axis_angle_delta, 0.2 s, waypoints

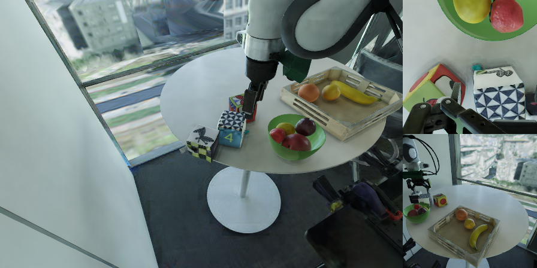R 499 232 132, 5 0 -100, -59 80 -3, 88. Camera 143 533 496, 66 -24 -71, -42 -90 -9

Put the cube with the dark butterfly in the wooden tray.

position: 2.0 9.0 0.0; rotation: -0.02 0.47 0.88 6.2
